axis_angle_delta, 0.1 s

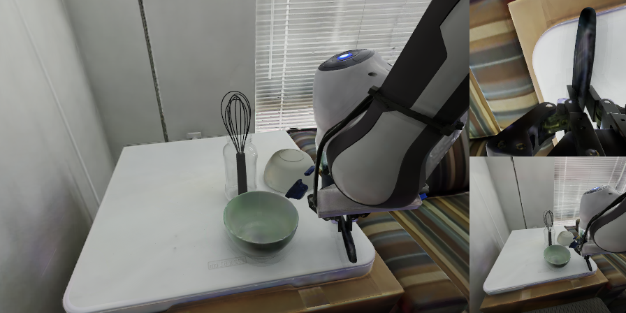R 468 47 39, -6 -22 -97, 74 65 -19, 16. Camera 311 470 448, 65 -56 -51, -67 -74 -4

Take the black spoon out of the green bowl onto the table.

position: 0.1 -0.1 -0.8; rotation: 0.26 -0.12 0.96 0.4; gripper: 0.0
